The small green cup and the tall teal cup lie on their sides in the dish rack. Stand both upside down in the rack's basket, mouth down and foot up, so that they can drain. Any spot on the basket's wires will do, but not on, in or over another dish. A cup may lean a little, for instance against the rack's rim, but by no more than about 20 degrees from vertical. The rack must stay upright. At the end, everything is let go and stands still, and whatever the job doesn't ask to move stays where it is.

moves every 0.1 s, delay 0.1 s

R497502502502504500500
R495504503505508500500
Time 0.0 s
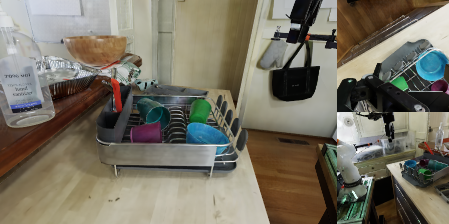C526 R573515370493600498435494424085e689452327

R486510509509514501500
R479516515513519501500
R473523522515522500500
R469528526515524500500
R467530528515523500500
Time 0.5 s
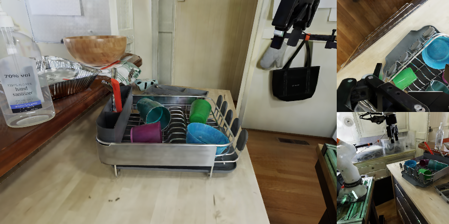C526 R566518372493599510423500437085e684450324

R466530529514523500500
R474523523511517500500
R473521522510517500500
R470520523511518500500
R473515520510515501500
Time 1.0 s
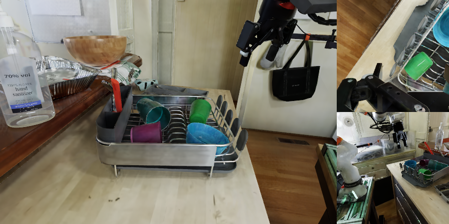C526 R556529379497597525410508458085e670445323

R470518521510516501500
R467520522510517501500
R471517520509515501500
R467521520509516501500
R465523521510517501500
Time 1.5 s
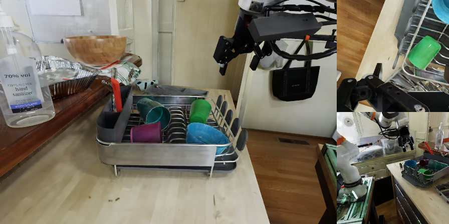C526 R547536385502593538403512477085e656442327

R469520519509515501500
R466524518508516501500
R465526520509517501500
R471521517507515501500
R471523515507516501500
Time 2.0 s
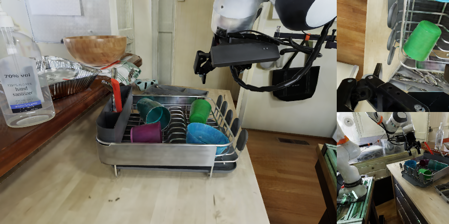C526 R537545392509587549401512497085e640441339

R474522515507516501500
R476521514507515500500
R480517510504512500500
R484515508504511500500
R487513505504510500500
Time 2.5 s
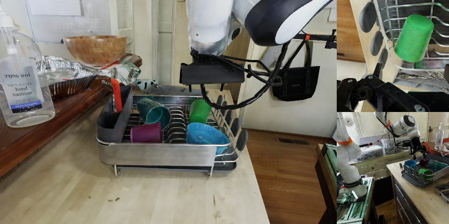C526 R530554396516583553402510514085e626445357

R490511504505509500500
R492509503505507500500
R493508504505506499500
R494506505505506499500
R495506505505506499500
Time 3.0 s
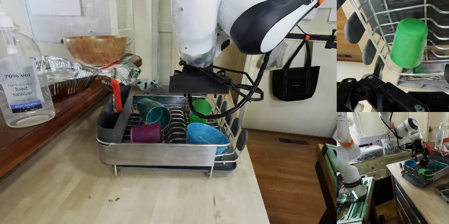C526 R527558397520581554403509522085e620448364

R495506506505506500500
R496504505504505500500
R497501505503503499500
R498499504503502499500
R499497504503502499500
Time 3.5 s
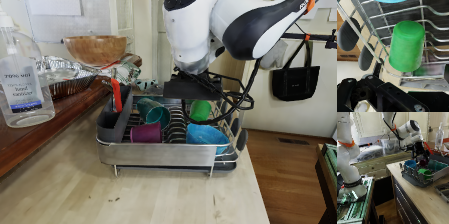C526 R525561398523580555404508528085e616451367

R500496503503502499500
R500496503503501499500
R500497502
R500499502
hold
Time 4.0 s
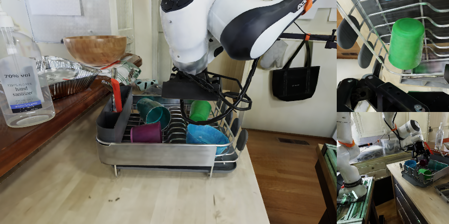C526 R525560398524579557405508529085e615452367

hold
hold
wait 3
R501508502499500499491
R502516504499500497491
R504524506498499496494
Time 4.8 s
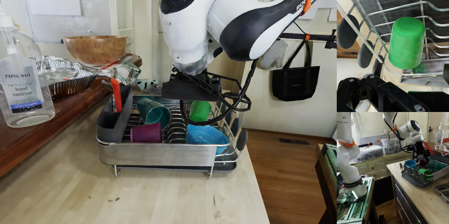C526 R525561399525578557405509529079e614452368

R504529507498499495500
R504531507498499495500
R502530507498499497500
R501522504
R500519503
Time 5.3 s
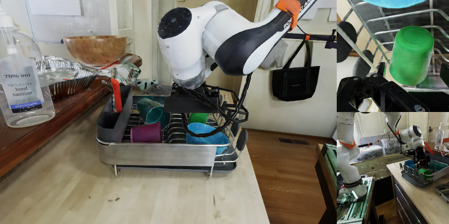C526 R528571402529577556405515528077e610456372

R499516501
R498515501
R498512500
R498511499
R498511499
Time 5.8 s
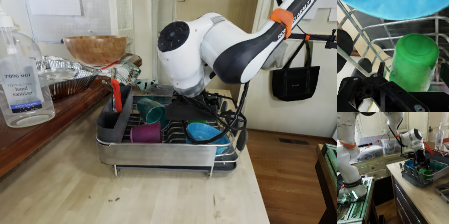C526 R529576403531577556406517529077e608458374

R498512500
R499513500
R499513500
R499510499
R499507498
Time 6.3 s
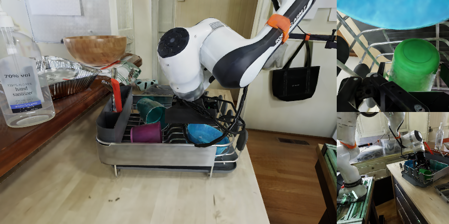C526 R529579404531577556406516529077e607459375

R498505498
R498504498
R500503498
R502502499
R502500499
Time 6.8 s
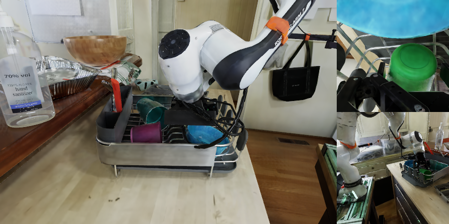C526 R528581403529578555405515528077e607460375

R502498500
R502497501
R502496501
R501496501
R501497501
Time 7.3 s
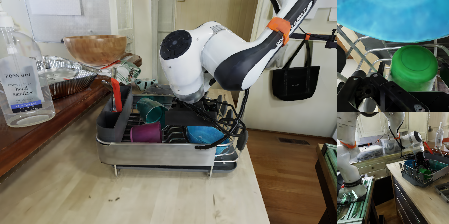C526 R529581403529578556405515528077e607459375

hold
hold
hold
hold
hold
R500501499500500499462
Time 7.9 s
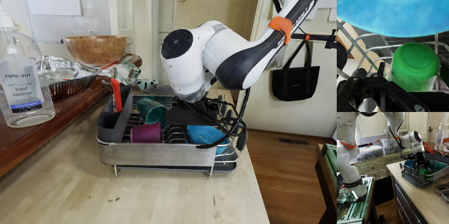C526 R529580403528578556405515528077e607459374

R500501499500500499462
R500501500500500499466
R500502500500500499476
R500501499500500499477
R500501499500500499477
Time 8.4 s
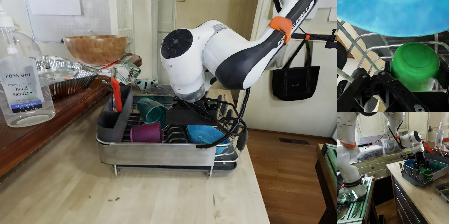C526 R529580403528578556405515528062e607459374

R499499499500500499477
R499496498
R497490497
R495484496
R494473495498500499490
R494462494497500498490
R497456492490496496490
R498453491484493494490
R501457492479490493490
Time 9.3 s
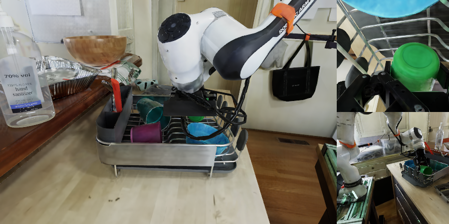C526 R526573401528580553405516525062e610456372

R502463493476489493490
R503471494475489494490
R502477493474488494490
R501481492474488495490
R500483491474488495490
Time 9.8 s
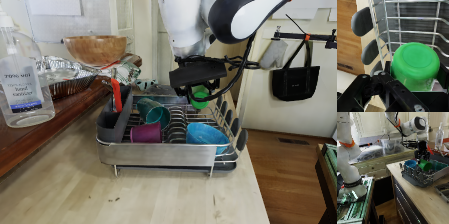C526 R528562399530590533405529506062e617452371

R501484490474488495490
R502484490474488494490
R502485489473488493490
R501487489472488493490
R499489489471488493490
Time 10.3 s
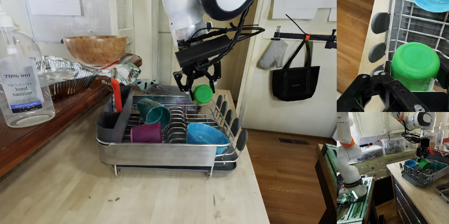C526 R529558397532594512407533485062e619452373

R499490490471488494490
R498491490470489494490
R498491490470489494490
R498491490470489494490
R497491490470489494490
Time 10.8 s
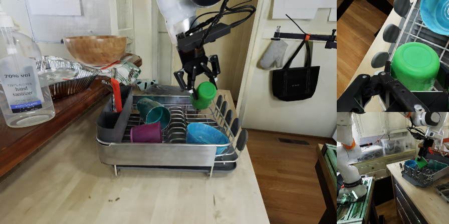C526 R531556394541590487415533460062e615458382

R497491491470489494490
R497491491470489495490
R496491492470489495490
R496492492470489495490
R496492492470489494490
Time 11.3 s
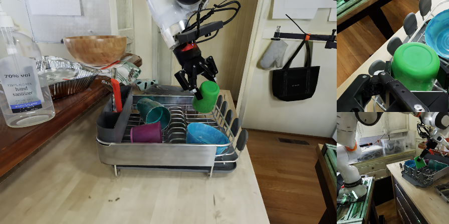C526 R533555392550581469423524441062e610466390

R496493493471489494490
R495494495471490494490
R495494497471490494490
R494495499478494496490
R493496501485497498490
